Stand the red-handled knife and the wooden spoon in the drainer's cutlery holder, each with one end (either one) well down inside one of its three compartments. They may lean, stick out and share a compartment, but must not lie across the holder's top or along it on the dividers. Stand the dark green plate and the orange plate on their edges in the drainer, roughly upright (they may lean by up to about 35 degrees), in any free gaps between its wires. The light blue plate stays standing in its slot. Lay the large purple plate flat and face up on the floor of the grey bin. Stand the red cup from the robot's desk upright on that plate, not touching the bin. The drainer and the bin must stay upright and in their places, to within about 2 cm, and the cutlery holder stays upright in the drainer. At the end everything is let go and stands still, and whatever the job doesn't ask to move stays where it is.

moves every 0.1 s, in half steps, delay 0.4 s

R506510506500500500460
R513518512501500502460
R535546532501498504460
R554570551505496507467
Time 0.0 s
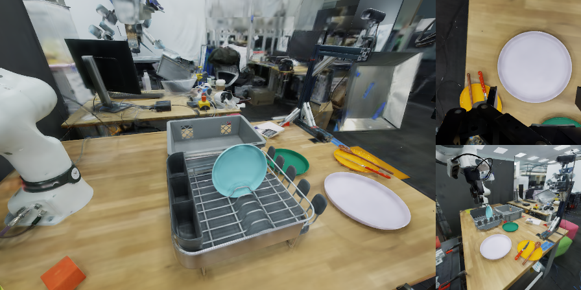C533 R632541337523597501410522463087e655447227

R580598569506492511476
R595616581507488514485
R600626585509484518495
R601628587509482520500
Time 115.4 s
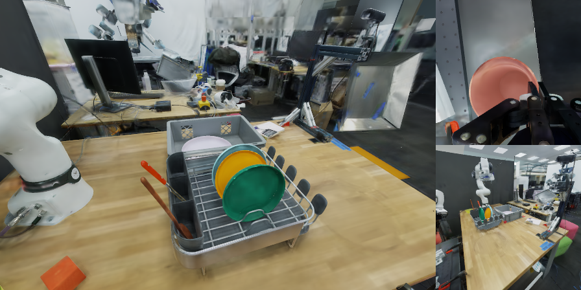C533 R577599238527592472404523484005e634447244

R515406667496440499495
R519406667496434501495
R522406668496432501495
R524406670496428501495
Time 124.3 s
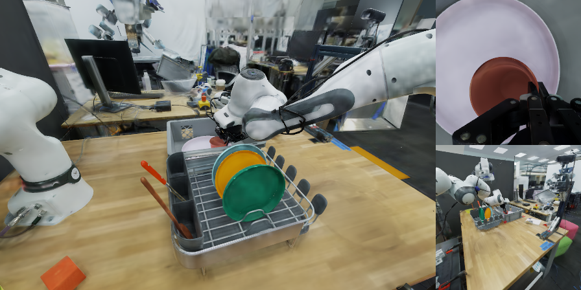C533 R513609412484592537597522489005e609519312

R501498497
hold
hold
hold
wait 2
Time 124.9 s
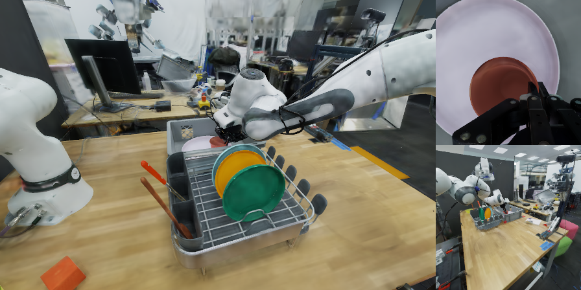C533 R513609412484592537597522489005e609519312

hold
R501498497500498500517
R501498497500498500517
R501498497500498500516
R501498497500498500507
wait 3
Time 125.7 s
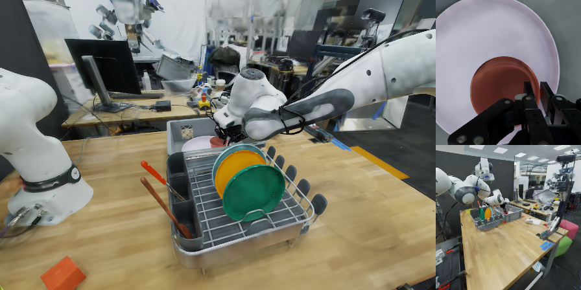C533 R513609412484592537597522489018e609519312

hold
hold
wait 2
R503490501
R502480499
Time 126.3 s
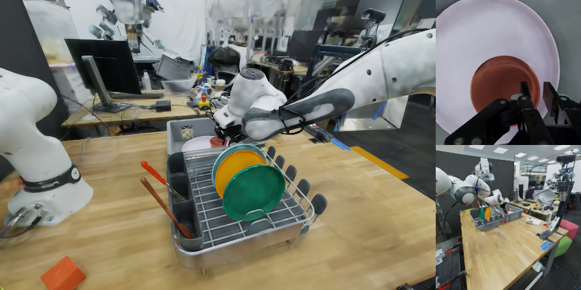C533 R513608412484592537597521489022e609519312

R501460496
R501442491
R507412478
R513386466
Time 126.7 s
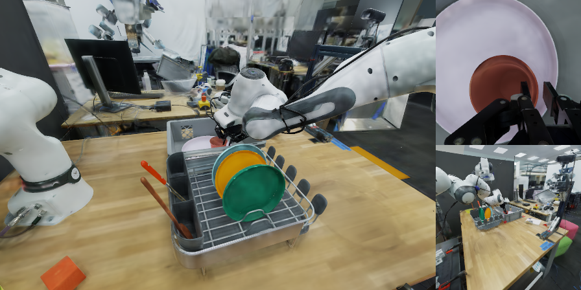C533 R513608412484592536597521489022e610518312

R524372449
R537366436496504499500
R557374422493506498500
R572386411493506498500
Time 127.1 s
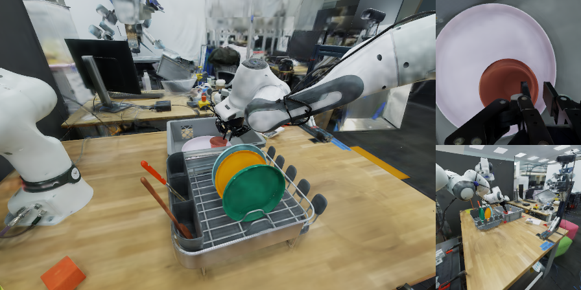C533 R513599412483591538597522491022e612511312

R589396403493506498500
R595402398493504498500
R596406400494504500500
R590408402497504503500
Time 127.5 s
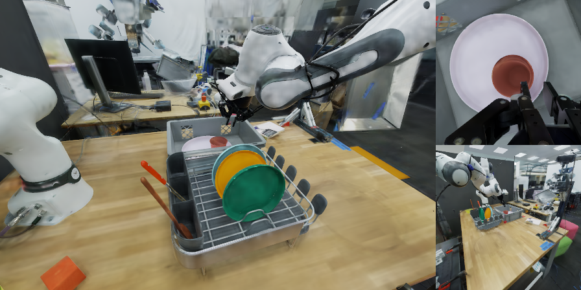C533 R516579406482591539597522492022e619493309

R576418416
R563428427
R542446445
R525458462
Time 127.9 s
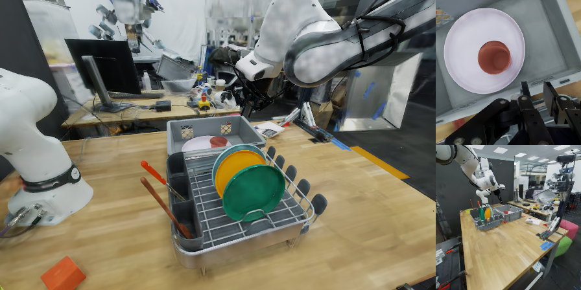C533 R529564394485592537597520490022e629473301

R507470478
R492478490498498507500
R484482497498498507500
R479482501498496507500
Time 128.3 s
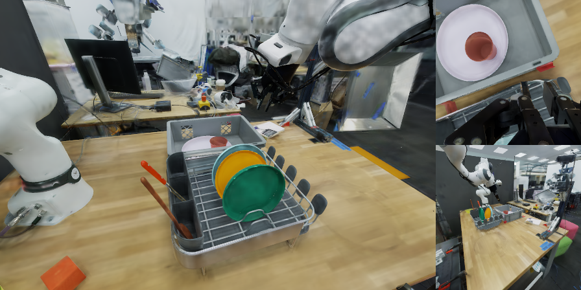C533 R540555384486592537597519488022e637461290

R478482504499496509500
R476480504499498509500
R480482505498498507500
R485486505
